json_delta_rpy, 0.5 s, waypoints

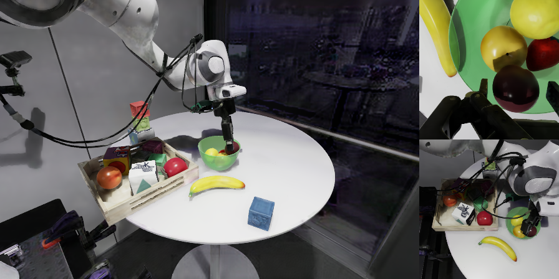R 690 -71 82, -4 -30 -95, 76 60 -23, 66. Camera 194 -491 457, 60 64 -47, 73 -69 -1

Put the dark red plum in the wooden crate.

{"arm": {"position": {"x": -1.3, "y": -3.2, "z": -9.2}, "rotation": {"roll": 0.4, "pitch": -0.8, "yaw": 0.0}, "grip": 0.79}}
